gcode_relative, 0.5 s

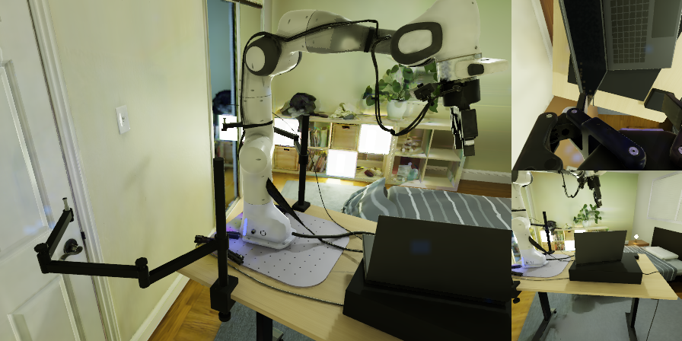R 612 -59 453, 26 -8 -96, -19 97 -13, 84. Camera 590 -939 708, -50 78 -38, 84 54 0

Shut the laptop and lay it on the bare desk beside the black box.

G91 G1 X9.1 Y-83.6 Z-43.7 A-4.3 B-4.3 C3.3 S83.8
